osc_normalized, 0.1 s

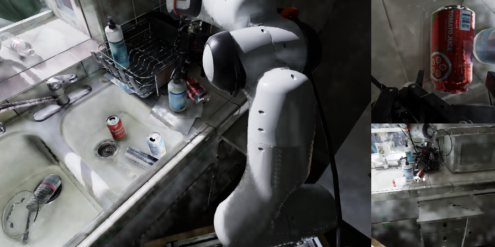R 601 24 74, -33 18 -93, -29 92 28, 81. Camera -131 215 709, 62 -13 -77, -22 -98 -1

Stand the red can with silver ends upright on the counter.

[-0.027, 0.011, -0.062, 0.000, 0.000, 0.000, -0.86]
